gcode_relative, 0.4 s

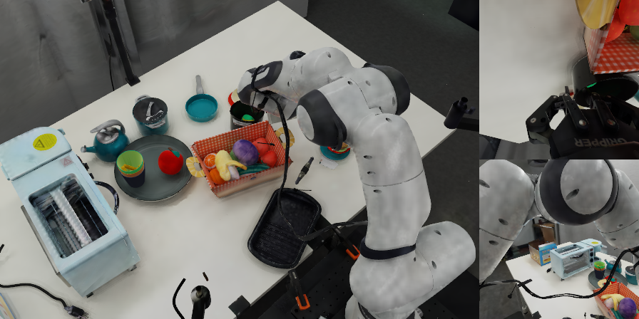R 674 -246 71, 39 1 -92, 31 94 14, 35. Camera -29 460 1233, 43 -37 -83, -66 -75 0

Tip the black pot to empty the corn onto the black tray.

G91 G1 X0.1 Y-0.3 Z1.0 A0.0 B0.0 C-0.2 S0.0
